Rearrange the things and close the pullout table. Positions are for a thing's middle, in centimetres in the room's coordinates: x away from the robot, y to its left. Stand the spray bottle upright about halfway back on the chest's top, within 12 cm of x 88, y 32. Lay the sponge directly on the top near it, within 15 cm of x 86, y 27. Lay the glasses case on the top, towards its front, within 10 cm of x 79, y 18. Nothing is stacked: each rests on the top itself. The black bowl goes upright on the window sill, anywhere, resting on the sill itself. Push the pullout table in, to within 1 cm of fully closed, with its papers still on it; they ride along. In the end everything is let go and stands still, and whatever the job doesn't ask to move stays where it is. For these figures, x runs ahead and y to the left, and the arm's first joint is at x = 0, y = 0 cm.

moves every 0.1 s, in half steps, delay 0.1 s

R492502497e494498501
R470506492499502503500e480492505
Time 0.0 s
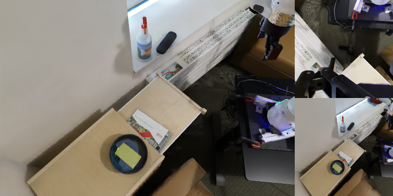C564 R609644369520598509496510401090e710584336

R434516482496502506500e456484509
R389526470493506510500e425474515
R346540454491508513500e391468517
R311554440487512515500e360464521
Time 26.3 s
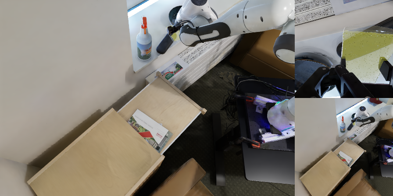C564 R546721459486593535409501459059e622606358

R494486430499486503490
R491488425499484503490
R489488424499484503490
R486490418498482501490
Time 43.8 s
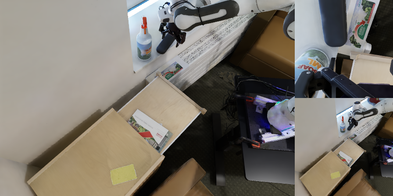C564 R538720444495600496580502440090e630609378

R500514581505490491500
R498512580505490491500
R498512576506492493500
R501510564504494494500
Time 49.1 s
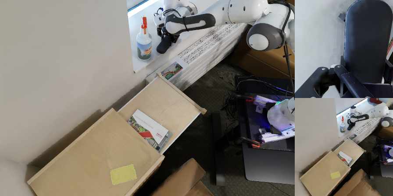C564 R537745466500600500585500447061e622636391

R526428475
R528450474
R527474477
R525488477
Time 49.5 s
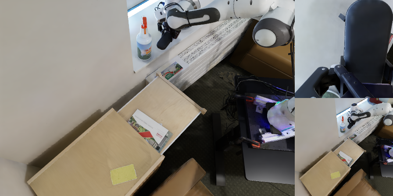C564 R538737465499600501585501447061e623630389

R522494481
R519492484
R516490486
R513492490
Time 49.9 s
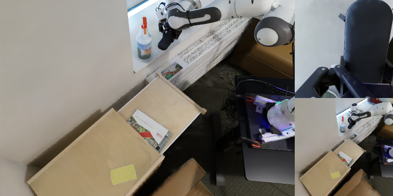C564 R539737464500600500585500447061e624628389

R509498491
R505502496
R500506500
R497506503
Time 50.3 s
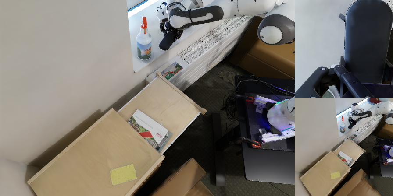C564 R541736462500600499585499447061e625626388

R495504504
R495502504
R495502504
R495502504
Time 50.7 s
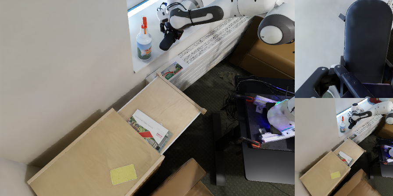C564 R541736462500600500585500447061e624625388

R495502503
R495502503
R495502503
R492504473500492500490
R487506444500486500490
R489506443500486500490
R496506425501482497490
R502500413503480497490
R505496403503478497490
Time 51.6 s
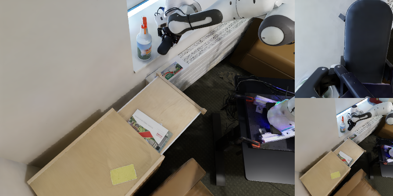C564 R537739453499600499588501452061e624624386

R510492418503480497490
R512490417503480497490
R513492414503478497490
R513494406503476497490
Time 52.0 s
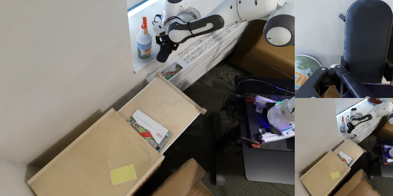C564 R535739441499600498592501460061e623619381

R515494423503480497490
R511494420505478496490
R510494418505478497490
R507496411505476497490
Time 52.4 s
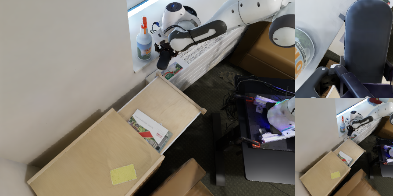C564 R533740429499600498595500468061e623615377

R510494427504480498490
R508494423503478497490
R506494422504478498490
R502494415504476498490
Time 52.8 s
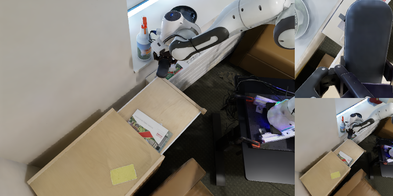C564 R531741417499600498597500477061e623613374

R506494431505480497490
R504494428505478497490
R501494427505478497490
R497496418504476498490
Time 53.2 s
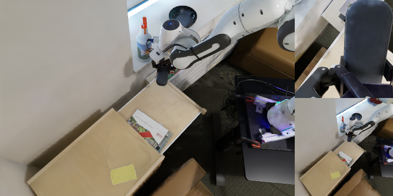C564 R529742405499600498599500486061e622611370

R500496434504480498490
R497496433504480498490
R496496429504478498490
R492496420505476497490
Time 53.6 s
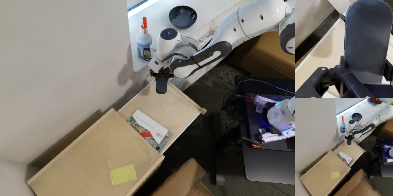C564 R526743393500600498600500495061e621610366

R495496436506480499490
R491496434506480499490
R490498432504480500490
R487498424504478498490
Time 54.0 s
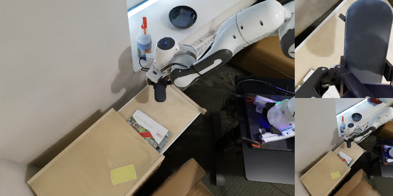C564 R523743381500600498600500504061e620610363

R490498441504482498490
R487502438504480498490
R483504435505480497490
R477508427505476497490
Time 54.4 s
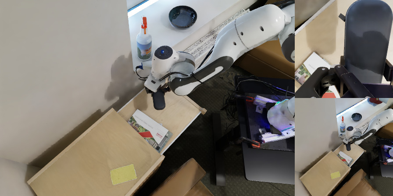C564 R521743370499600498599501513061e618610359

R479508441504480498490
R474512439504480498490
R467512438504480498490
R460514433504478498490
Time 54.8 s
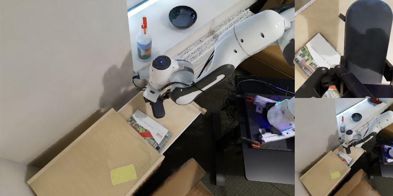C564 R518743359499600498598501522061e617611356

R464514446504480498490
R462514443505480496490
R461516441505478496490
R457516432505476496490
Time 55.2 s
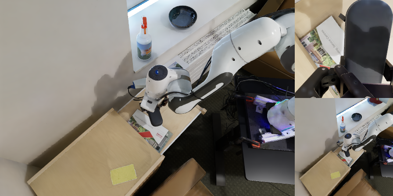C564 R513744348498600498595502530061e614614353

R466514445505480496490
R462514443505480496490
R460514442504480494490
R454514433504476494490
